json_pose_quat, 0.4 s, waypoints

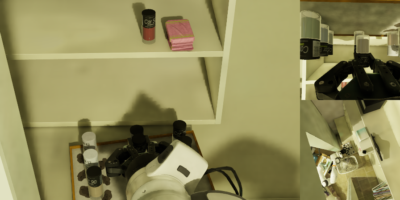R 645 -338 892, 80 -51 -33, 53 85 -2, 27. Camera 169 65 1504, 57 -52 -63, -68 -74 -1
{"arm": {"position": [0.645, -0.338, 0.892], "rotation": [0.554, 0.221, 0.785, -0.167], "gripper": 0.027}}

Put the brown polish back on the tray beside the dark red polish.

{"arm": {"position": [0.642, -0.335, 0.886], "rotation": [0.557, 0.228, 0.782, -0.162], "gripper": 0.000}}
